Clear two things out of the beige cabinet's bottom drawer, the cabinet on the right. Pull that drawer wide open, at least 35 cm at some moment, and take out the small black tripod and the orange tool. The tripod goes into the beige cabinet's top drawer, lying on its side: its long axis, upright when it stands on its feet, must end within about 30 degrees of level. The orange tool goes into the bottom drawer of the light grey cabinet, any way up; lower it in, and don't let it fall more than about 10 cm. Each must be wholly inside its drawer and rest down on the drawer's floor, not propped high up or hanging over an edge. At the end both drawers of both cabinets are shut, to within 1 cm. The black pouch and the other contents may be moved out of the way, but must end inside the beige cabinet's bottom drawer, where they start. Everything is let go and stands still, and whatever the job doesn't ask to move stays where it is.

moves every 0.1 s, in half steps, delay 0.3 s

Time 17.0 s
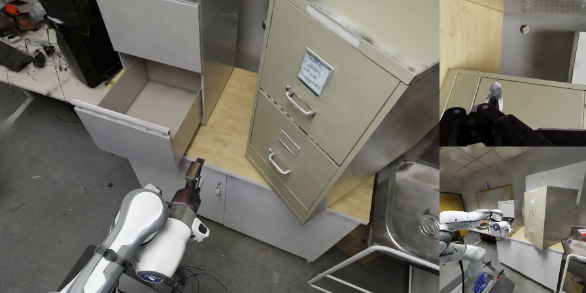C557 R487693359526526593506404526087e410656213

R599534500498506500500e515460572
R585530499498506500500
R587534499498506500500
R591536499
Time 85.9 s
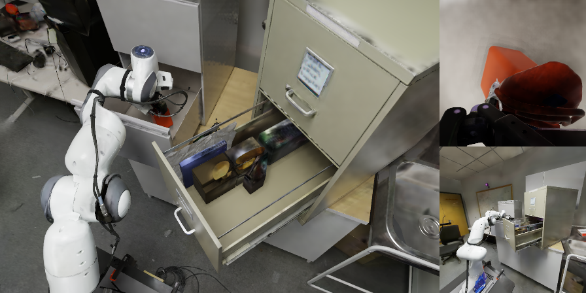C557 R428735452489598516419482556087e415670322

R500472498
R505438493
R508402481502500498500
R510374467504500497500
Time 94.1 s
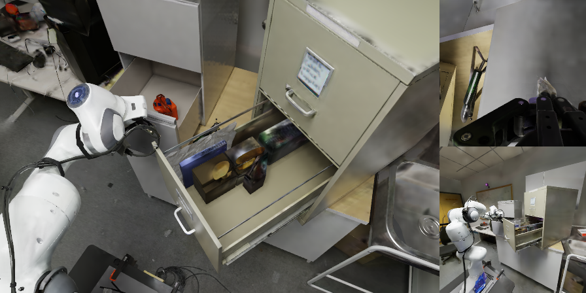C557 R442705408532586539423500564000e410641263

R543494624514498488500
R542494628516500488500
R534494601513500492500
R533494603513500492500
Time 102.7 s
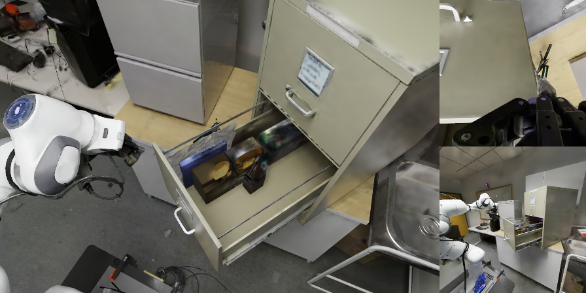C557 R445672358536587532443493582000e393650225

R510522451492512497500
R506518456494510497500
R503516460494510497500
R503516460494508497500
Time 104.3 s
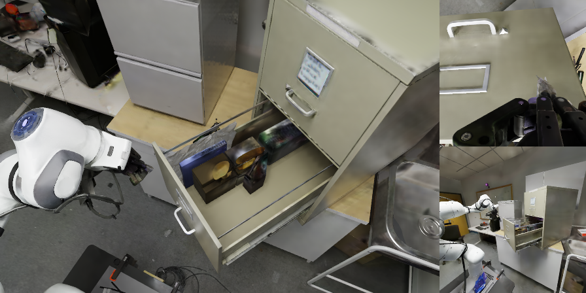C557 R450678346541588522454499589000e389654221

hold
hold
hold
R501498504
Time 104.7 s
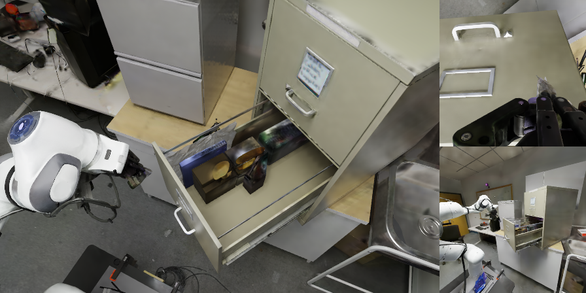C557 R450678344542588522454500589000e388654220

R501498504
R501498504
R501498504
R501498504
R501498504
R501498504
R499498504
R499498504
R499496504
R500496502
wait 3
R512500502
R526502503
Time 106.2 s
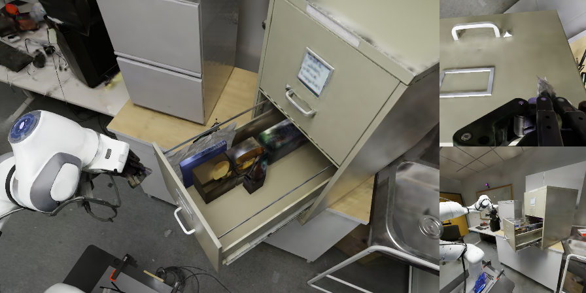C557 R450678345542588522454500589000e388654220

R535502507
R541500509
R539498513
R536498515
R532496516
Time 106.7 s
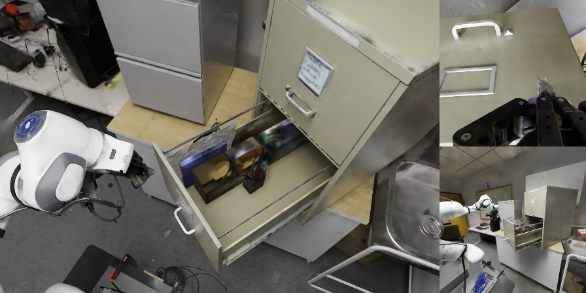C557 R453678345540589522455498589000e389653221

R530496516499496496500
R528496516499496496500
R528496516499496496500
R534496520499496496500
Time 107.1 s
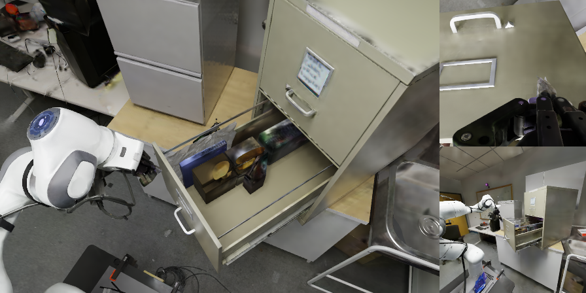C557 R457679347540589522456498590000e390652223

R539496523499496494500
R560496538499496494500
R580496551501498492500
R603496565502498488500
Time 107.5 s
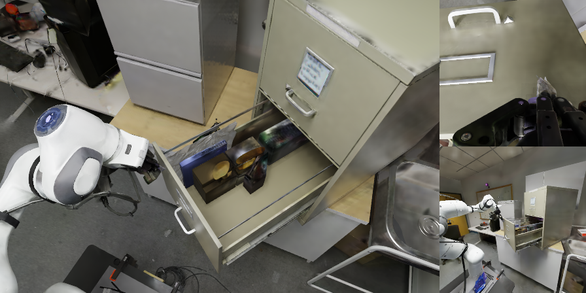C557 R459679348540589521455498590000e391651225

R619496576504498484500
R617496575504496482500
R619496576506496481500
R617496575506496481500
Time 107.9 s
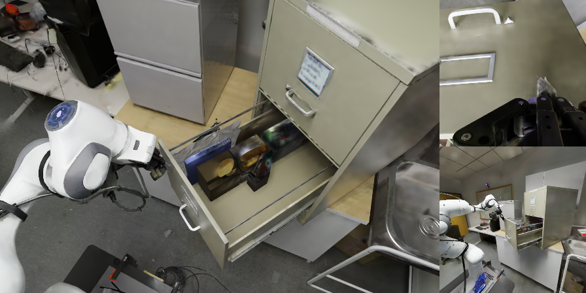C557 R465679352540589521456499590000e393648230

R614494573506496481500
R614494573507496479500
R616494573507496479500
R616494573507496479500
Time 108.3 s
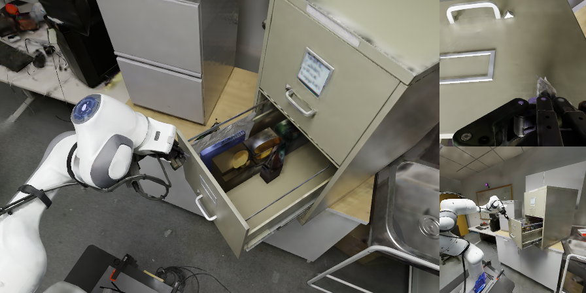C557 R478679361546586524456498590000e397645238

R616492573507496479500
R617492575507498479500
R616492573507498479500
R616492573509498479500
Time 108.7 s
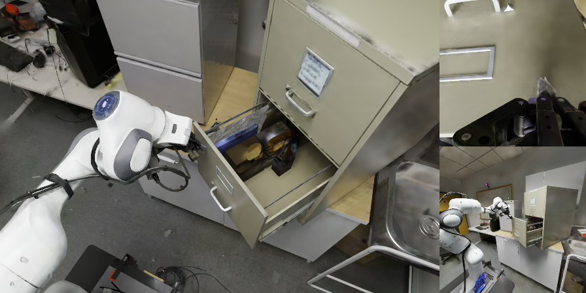C557 R489679367551582527455499589000e400643244

R617492575509498479500
R614490573508498481500
R616490573508500481500
R615490575510500481500
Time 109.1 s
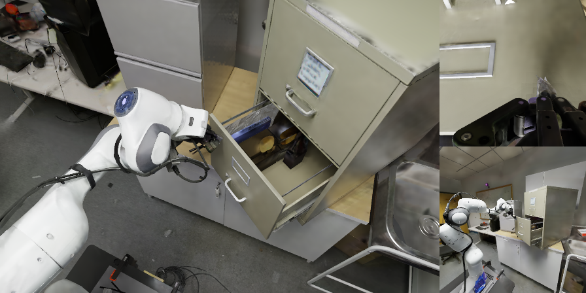C557 R502679376557577530454500589000e406641254

R614490573511500479500
R614490573508500481500
R606488568508500483500
R595488560506500485500
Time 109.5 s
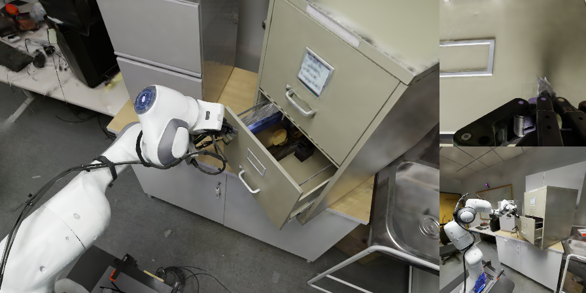C557 R515679384561572532454499589000e412641263

R580488551506500487500
R569488543505500489500
R560488538505500491500
R552488533503500490500
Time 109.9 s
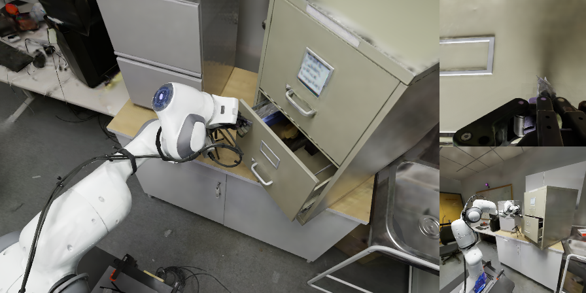C557 R525679391565568534454500589000e418642270

R549488530503500490500
R545488528503498490500
R541488525503498492500
R541488525503498492500
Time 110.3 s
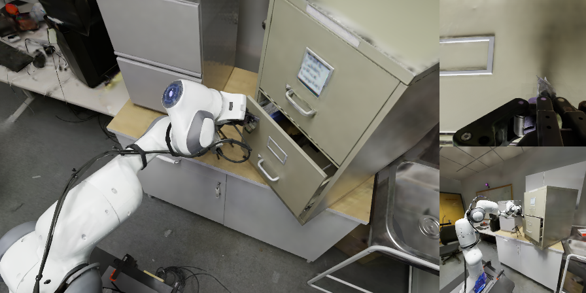C557 R530679394566568534455500589000e421643275

R541488525503498492500
R539488523503498492500
R534488520503498492500
R530488518503498492500
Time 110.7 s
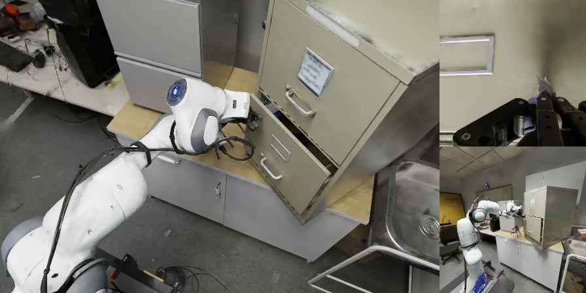C557 R532679396566567533455499589000e423644277

R526488515503496492500
R523488513503496492500
R523488513503496492500
R523488513503496492500
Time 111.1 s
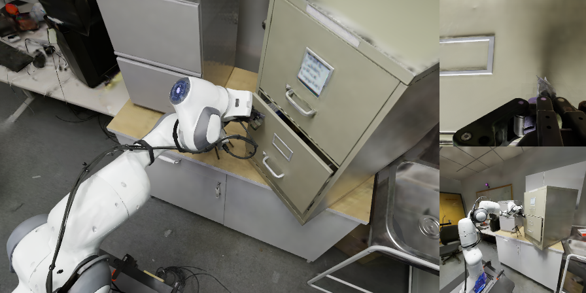C557 R534679397566567533456499590000e424644278

R521488513503496492500
R521488513503496494500
R526488515503496494500
R530488518503496494500
R534488520503496494500
R535488523503496494500
R537488523503496494500
R537488523501496494500
R537488523501496494500
R537488523501496494500
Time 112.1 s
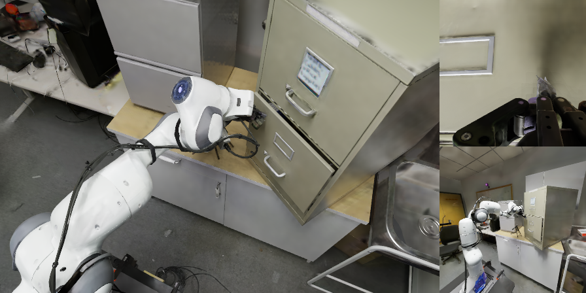C557 R535679398567567533456499590000e425645279

R537488523503496494500
R537488523503496494500
R537488523502496496500
R537488523502496496500
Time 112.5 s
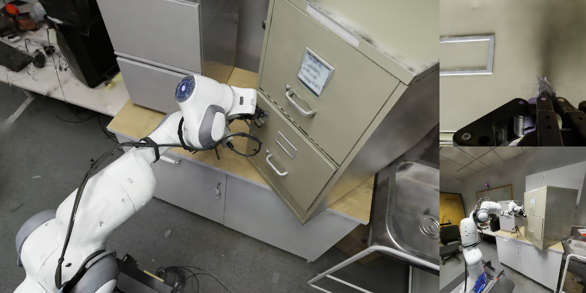C557 R538679399567566533456500590000e426645281

R537488523502496496500
R535488523501496496500
R537488523501496494500
R541488525501496494500
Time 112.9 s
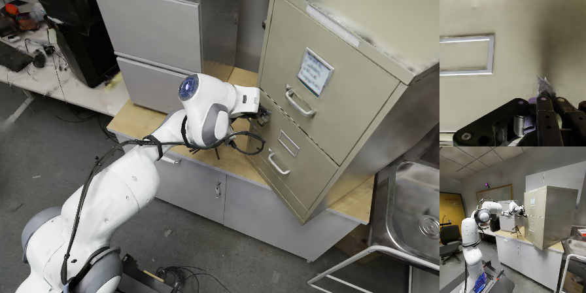C557 R540679401567566533456499590000e427646283

R545488528503496494500
R549488530503496494500
R500500500500500500500
hold
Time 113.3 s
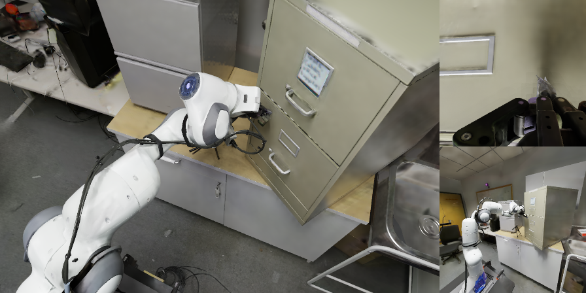C557 R540679401567567533456500590000e428646283

hold
hold
R480492479508502503514
R461484459513502508500
R457482454515502508500
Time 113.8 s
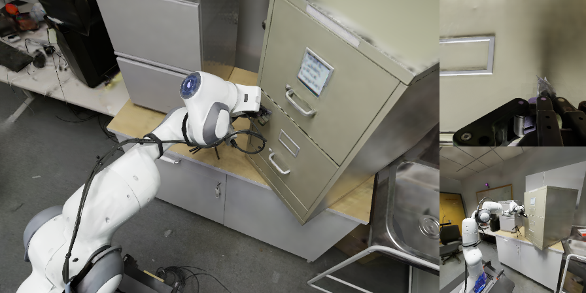C557 R540679401566567533456500590000e428646283

R449470443525502513500
R444460434534502516500
R449452427544504522506
R454446422549504524506
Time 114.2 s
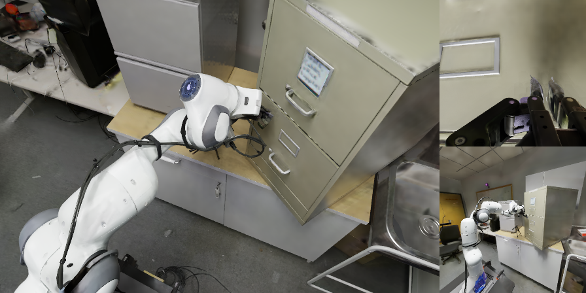C557 R539677397565567535458493591014e425645279

R459446422549504526513
R465448427549502526508
R470448434549502526515
R473450440549502526508
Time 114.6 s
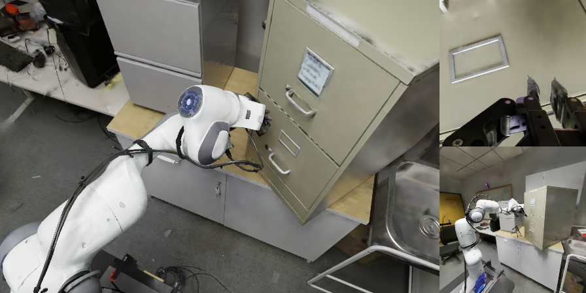C557 R536670390560565546464471589021e421642272

R479450447551502527514
R482450453551500527507
R487450456551500527506
R493450459549500528500
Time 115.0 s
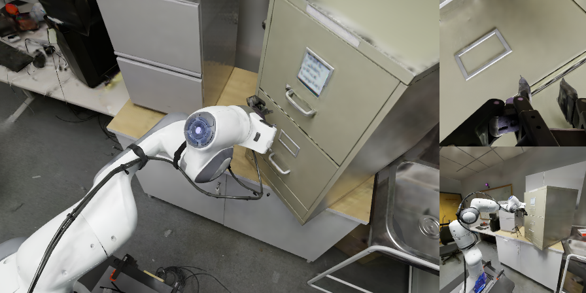C557 R537660379553559561475443578037e417641263

R501448464549500528500
R504448466549498528500
R510444471549496530500
R513442475549496530500
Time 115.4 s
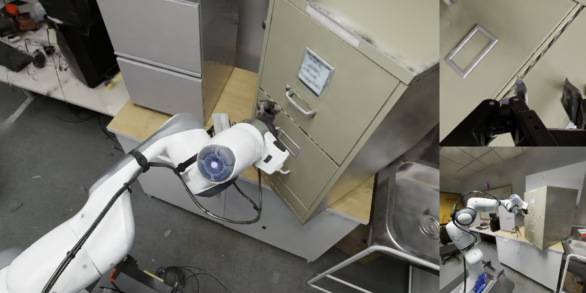C557 R539652373547549573487422561043e416641258

R518444486547494530500
R520448499543494528500
R524464519534494520500
R529478538526496515500
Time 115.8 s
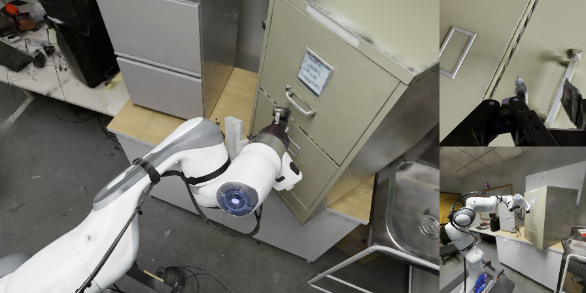C557 R543646368542538582499410543043e417641256

R528494552515498510500
R523502557507498505500
R518506553
R513502540
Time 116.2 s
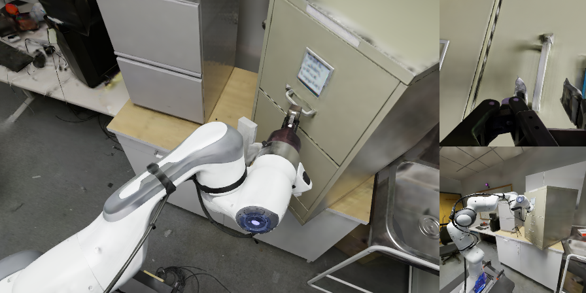C557 R547641369537528589508404527043e420642258

R510500530
R509498521
R506498519
R504498519
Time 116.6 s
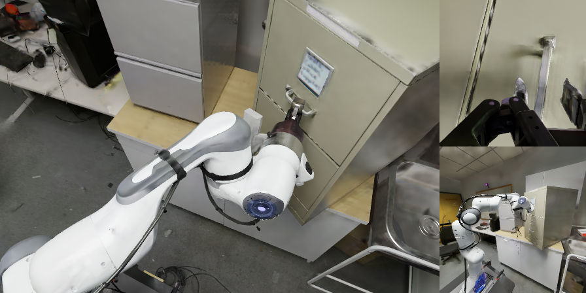C557 R550642376537527589510404526043e423642265

R504500519
R504500519
R502498514
R499498510
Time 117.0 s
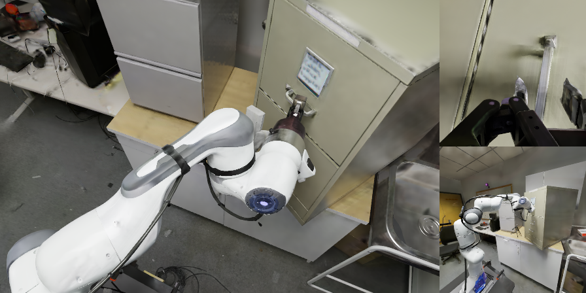C557 R551643378537527589510404525043e424643268

R497496506504496501460
R496496503504496501460
R496496501504496501460
R496496501502498500468
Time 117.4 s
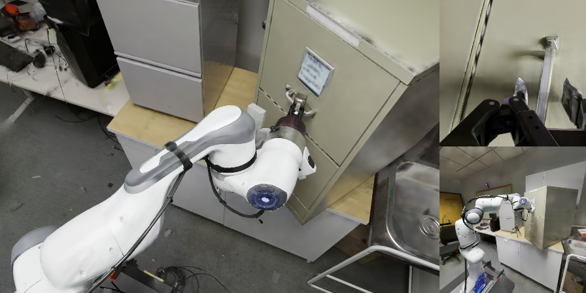C557 R552643380537527589510404525041e425643269

R496496501502498500477
R498490504502500498485
R498492504502500498485
R498492504502500498485
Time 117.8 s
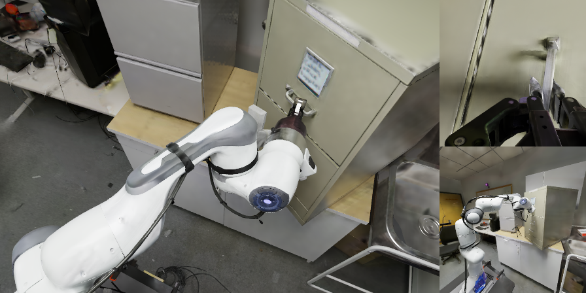C557 R552644380536527589510404525015e425643269

R498492504
R498492504
R498492504
R498492504
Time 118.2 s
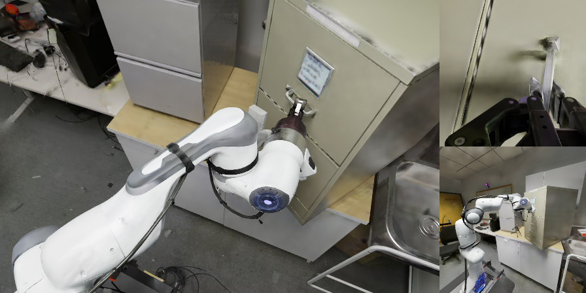C557 R552644380536527590511404524015e425643269

R498492504
R498492504
R498492504
R498492504
R498492504
R498492504
R498492504
R498492504
R475492489500496498490
R453492476500494498490
R427492458500492498490
R402492443500488498490
R395492438501488496490
R378492428501484496490
R369492421501482496490
R361492416499482496490
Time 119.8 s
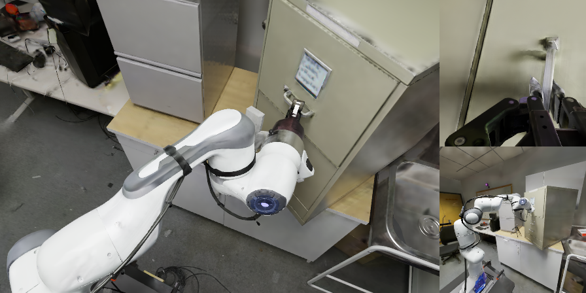C557 R549644378535526590511404524015e424642266

R356492411499482494490
R378492426499484494490
R379492424499484494490
R377492424499484492490
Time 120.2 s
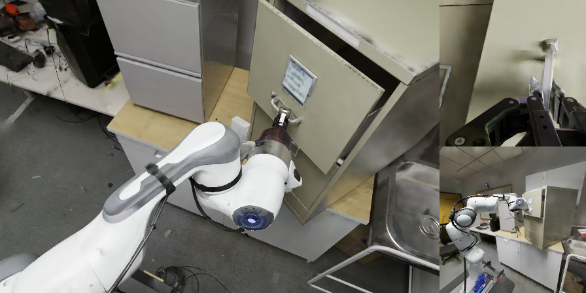C557 R539643372531526591511404524015e419642255

R393492434497486492490
R386492429497484492490
R379492424497484492490
R367494417497482492490
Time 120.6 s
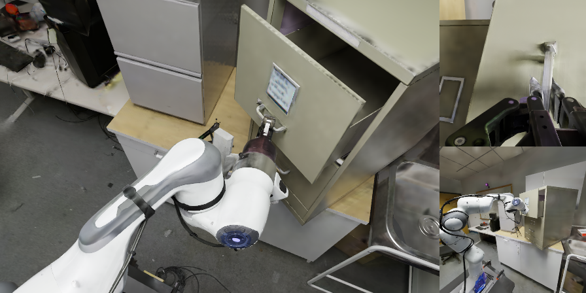C557 R528643365527526593511403523015e412643243

R380494426497484492490
R375494422497482492490
R371494419497482492490
R366494414497482492490
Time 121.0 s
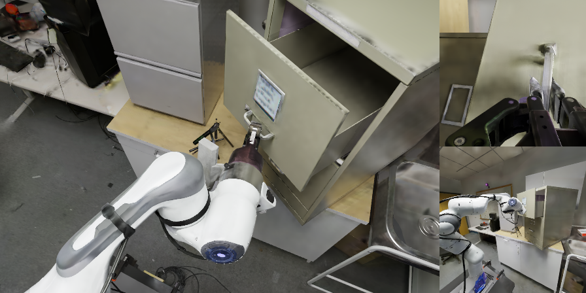C557 R520643360525525593511403524015e407645235

R383494425497484490490
R379494422497484490490
R375494420495484489490
R368494415495484489490
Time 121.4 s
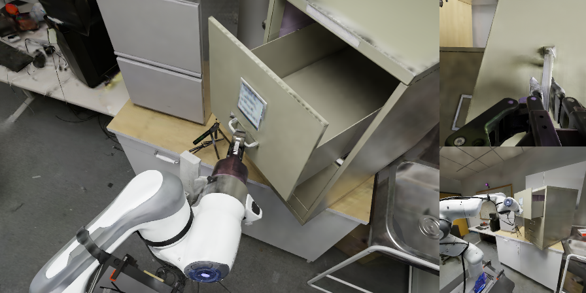C557 R510643353520525595510403524016e401648227

R385494425495486489490
R381494422497486490490
R377494420497486490490
R371494417497486490490
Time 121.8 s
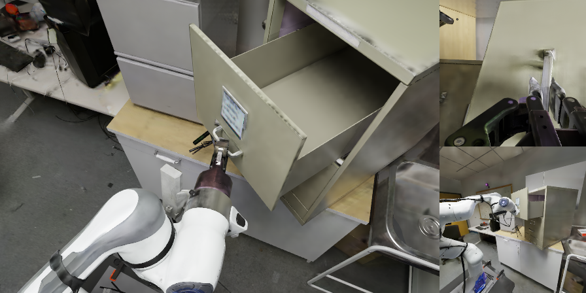C557 R498643346515525596509403524016e393653219

R388494427498488488490
R385494425498488488490
R381494422498488488490
R375494418495486489490
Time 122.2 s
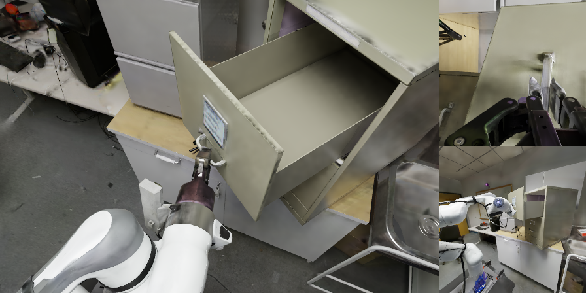C557 R488643339511525596508403524016e386659213

R392494430495490489490e420580462
R389494425497490490490e420586464
R387494425497490490490
R381494420497490490490
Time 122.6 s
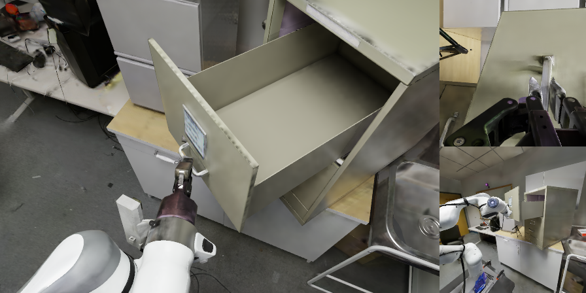C557 R479643334506525597507403524017e380665209

R377496418497490490490
R381496420497490490490
R390496428497492490490
R405496438497494490490
